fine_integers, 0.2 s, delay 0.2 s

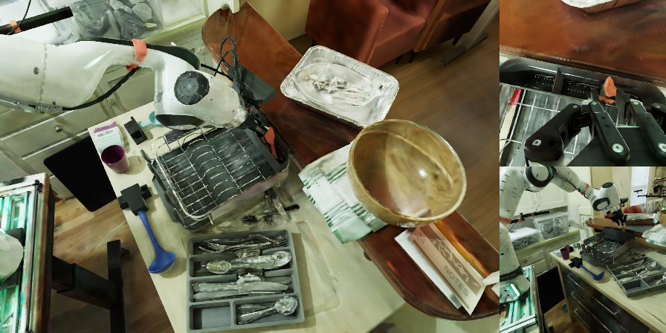R 811 134 226, 51 26 -82, 47 -88 2, 26. Camera 636 -406 960, 13 49 -86, 97 -25 1
81139,13352,22584,-27916,-7120,-8826,2567

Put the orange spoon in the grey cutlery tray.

83134,13323,20773,-28252,-6816,-9223,2510
